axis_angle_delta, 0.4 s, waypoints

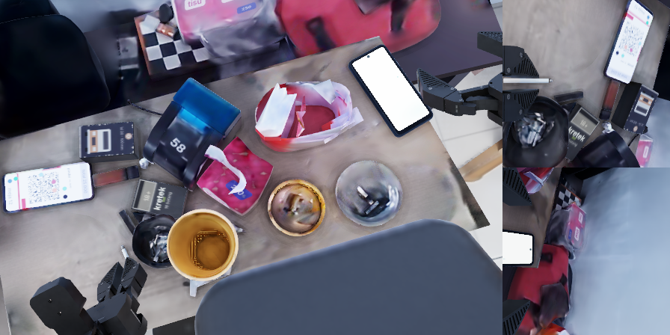R 369 -335 181, 77 24 -59, 27 -96 -4, 108. L 207 221 42, 55 -6 -83, 16 -97 17, 14. Camera 126 32 862, 22 -7 -97, -28 -96 0

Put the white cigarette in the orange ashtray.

left position: -0.4 0.1 -2.5; rotation: 0.46 0.46 0.76 0.3; gripper: 1.5
